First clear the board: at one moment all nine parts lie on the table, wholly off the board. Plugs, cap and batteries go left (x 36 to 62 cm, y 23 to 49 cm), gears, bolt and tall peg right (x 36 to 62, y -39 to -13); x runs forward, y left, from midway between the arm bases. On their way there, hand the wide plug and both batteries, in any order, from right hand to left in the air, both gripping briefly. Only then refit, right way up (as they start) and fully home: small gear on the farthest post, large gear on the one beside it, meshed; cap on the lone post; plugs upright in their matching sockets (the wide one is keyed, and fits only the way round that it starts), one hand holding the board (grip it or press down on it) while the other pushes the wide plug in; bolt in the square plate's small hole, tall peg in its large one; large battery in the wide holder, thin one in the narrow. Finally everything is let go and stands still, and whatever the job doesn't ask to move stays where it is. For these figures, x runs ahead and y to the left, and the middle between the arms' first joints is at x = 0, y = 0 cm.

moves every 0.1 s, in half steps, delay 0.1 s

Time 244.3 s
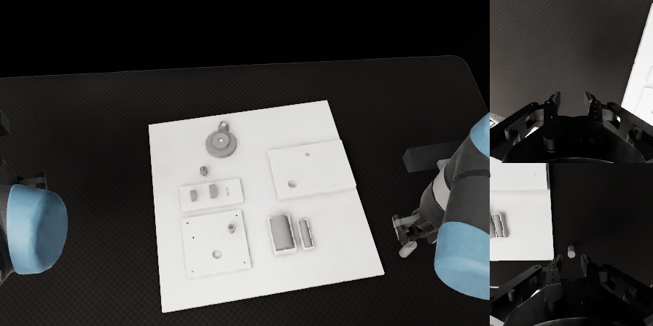C560 R568671313500600500598500517034 L412658315500600500595500530042

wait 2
R502522502
R502562502
R500580500
R498554498
R500518498
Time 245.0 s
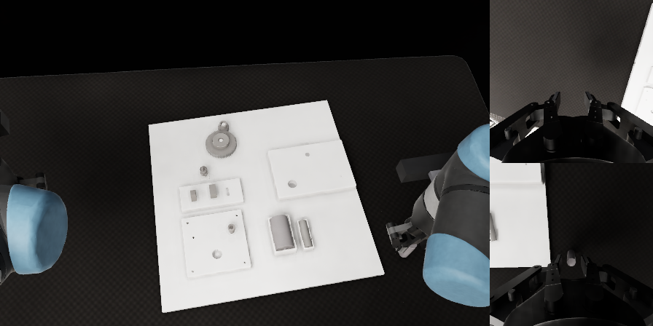C560 R568681313500600500598500517034 L412658315500600500595500530042

hold
hold
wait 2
R498500500500500500466
R498500500500500500466
R498502498500500500466
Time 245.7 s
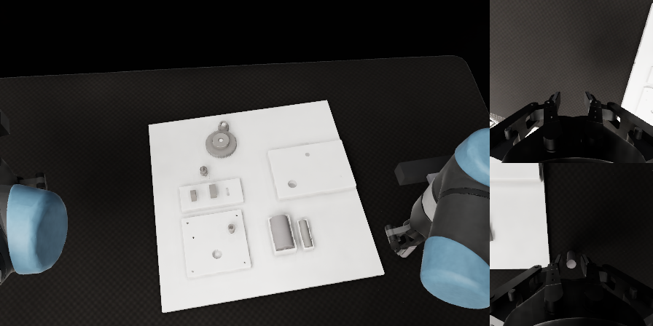C560 R568681313500600500598500517019 L412658315500600500595500530042

R500500498500500500481
R500500500500500500485
R500500500500500500485
R500500500500500500485
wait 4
R500480500
R500460500
R482438500508500501490
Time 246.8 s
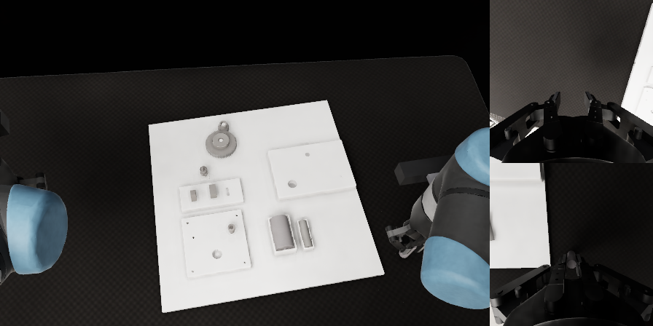C560 R568678313500600500598500517015 L412658315500600500595500530042

R466432502514500502490
R445432502514500502490
R439438501
R442450499
R452458500
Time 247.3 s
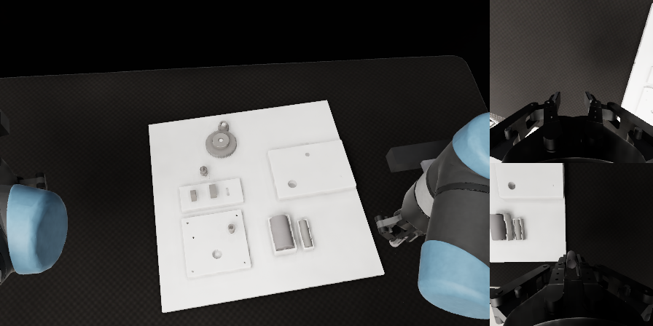C560 R558665312499600506598500517015 L412658315500600500595500530042

R471476503
R488488503
R500496504
R500496502
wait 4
R487500507
R452504516
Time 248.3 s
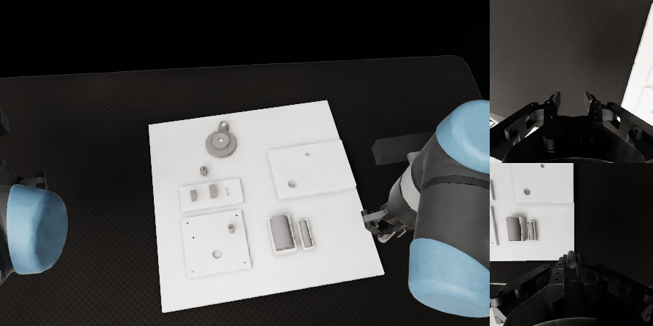C560 R554662312499600506598500517015 L412658315500600500595500530042

R398510526
R345518530
R306524521502500498490
R284528504504500500490
R279530482
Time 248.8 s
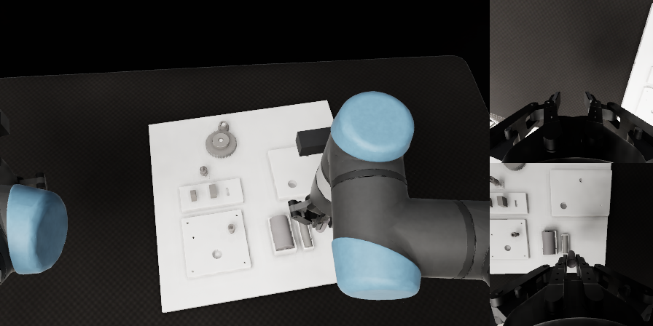C560 R519666317500600508598499517015 L412658315500600500595500530042

R295530465504500502490
R334528460
R393520469
R454510484
R488502497
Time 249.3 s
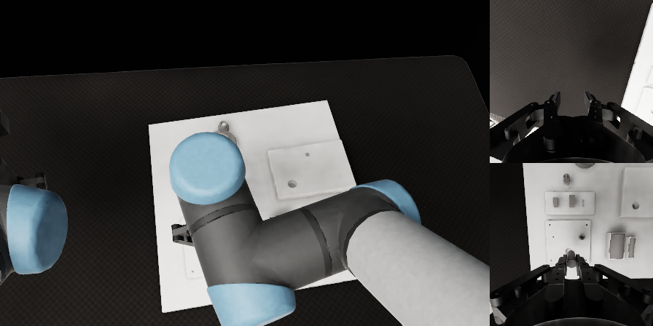C560 R486670310498600509598500517015 L412658315500600500595500530042

hold
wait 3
R500516500
R500538500
R500548500
R500532498
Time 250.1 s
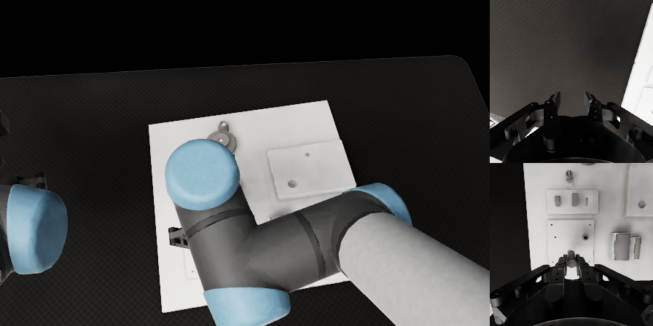C560 R486675311498600510598500517015 L412658315500600500595500530042

R500512498
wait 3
R500504498
R500506498
R500506498
R500504500
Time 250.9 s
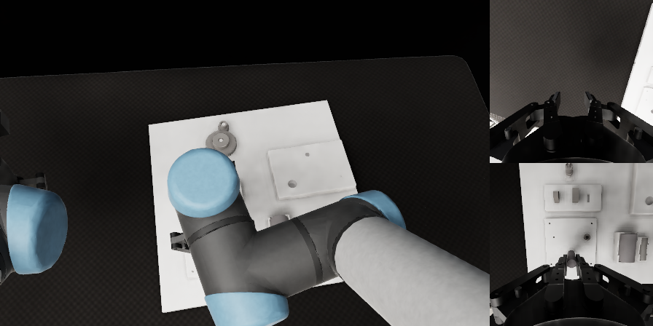C560 R486677310498600509598500517015 L412658315500600500595500530042

hold
R500504500
hold
hold
R500500498
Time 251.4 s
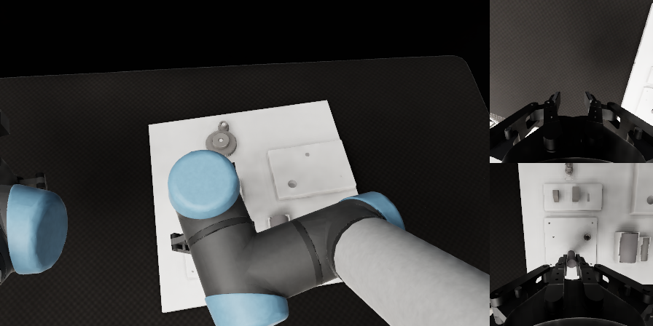C560 R486678310498600509598500517015 L412658315500600500595500530042

R500502498
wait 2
R500502500
R500502500498500500490
R500502502494500499490
R500502502492500499490
R500502502490500499490
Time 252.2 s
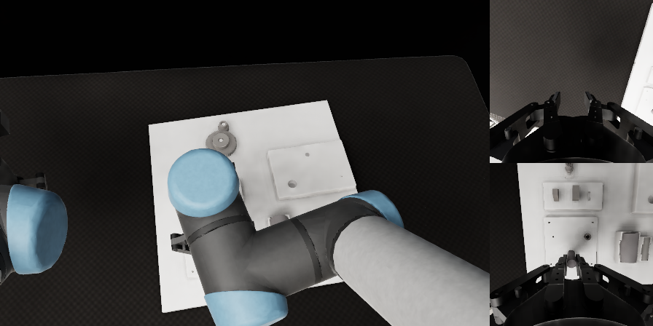C560 R486678310499600507598500517015 L412658315500600500595500530042

R500502502492500499490
R500502504492500499490
R500504504492500499490
R500504504492500499490
R500504502494500499490
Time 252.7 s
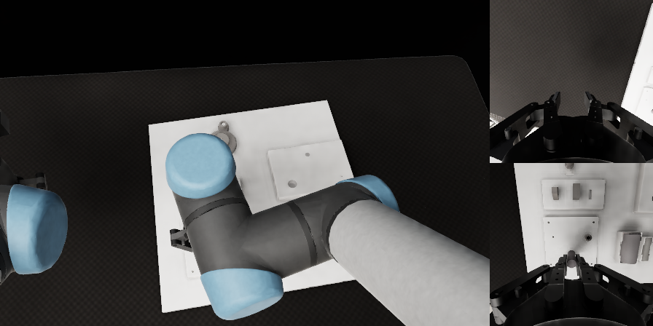C560 R486679311500600501598500517015 L412658315500600500595500530042

R500504502
R500506502
R500506502
R500504500
R500504500
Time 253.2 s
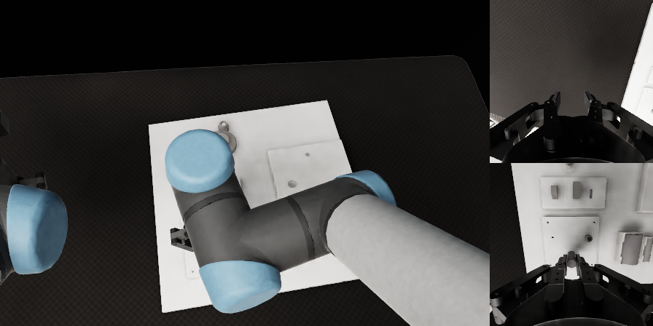C560 R486680311501600500598500517015 L412658315500600500595500530042

hold
hold
R500500500
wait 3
R500500500500500500540
R500500500500500500540
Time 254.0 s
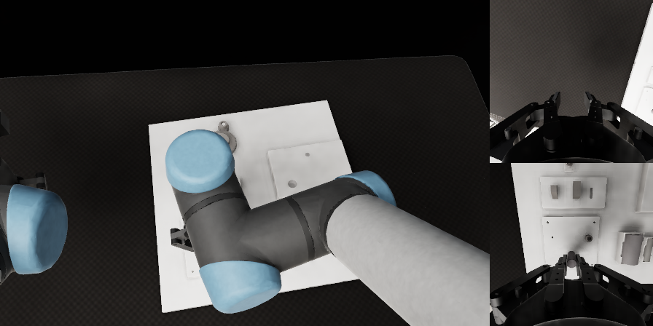C560 R486680311500600500598500517015 L412658315500600500595500530042

R500500500500500500540
R500500500500500500540
R500500500500500500540
R500500500500500500536
R500500500500500500524
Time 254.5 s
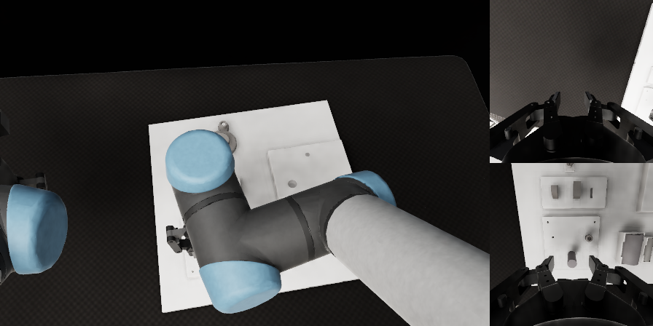C560 R486680311500600500598500518073 L412658315500600500595500530042

R500500500500500500512
hold
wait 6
R500482500
R500462500
R507438493
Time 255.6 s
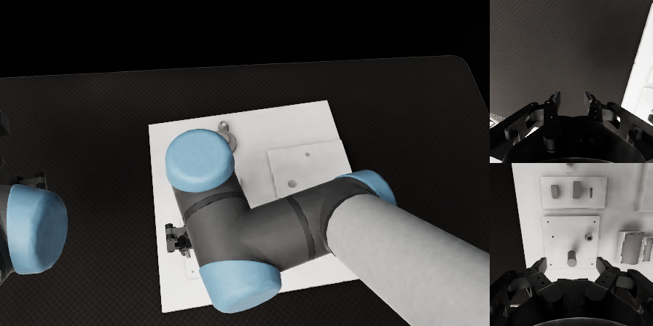C560 R486677311500600499598500518085 L412658315500600500595500530042

R514428484
R526428471
R531436461
R531450459
R526458465
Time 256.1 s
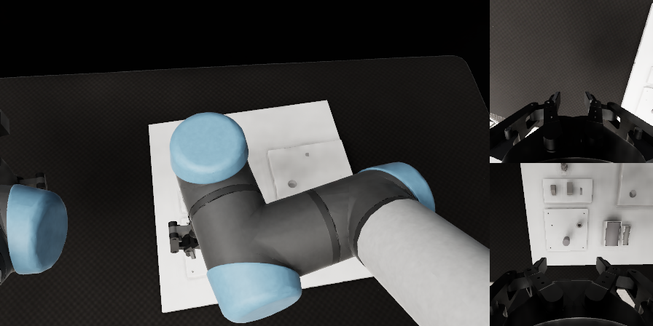C560 R491663304500600500598500518085 L412658315500600500595500530042

R516476482
R507488493
hold
hold
hold
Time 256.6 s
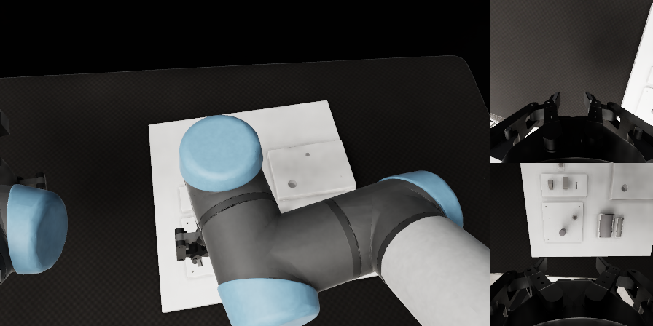C560 R493660301500600500598500518085 L412658315500600500595500530042

hold
hold
hold
hold
hold
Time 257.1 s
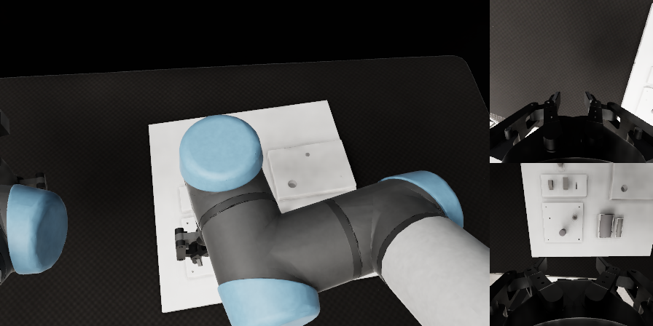C560 R493660301500600500598500518085 L412658315500600500595500530042

hold
hold
hold
hold
hold
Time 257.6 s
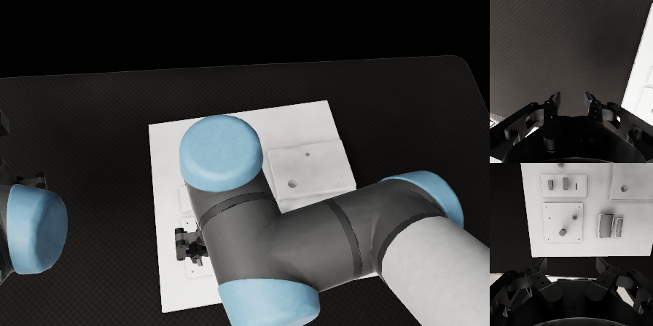C560 R493660301500600500598500518085 L412658315500600500595500530042

done
